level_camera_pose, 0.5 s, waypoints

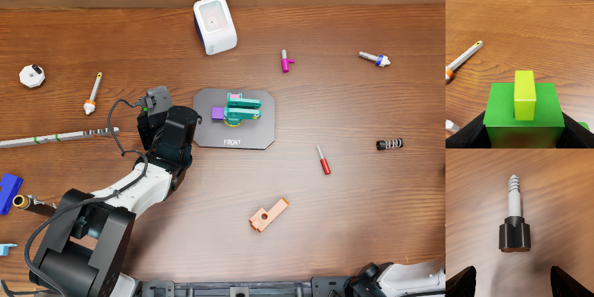R 582 834 262, 25 80 54, 91 0 -42, 56. L -159 805 356, -39 49 78, 92 13 38, 46. Camera 896, 0 95 31, 100 0 0
R646708316525580554591500458056 L460701339461549578592513538046

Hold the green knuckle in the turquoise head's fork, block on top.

R646708316525580555591500458058 L455704331450530581586503551000
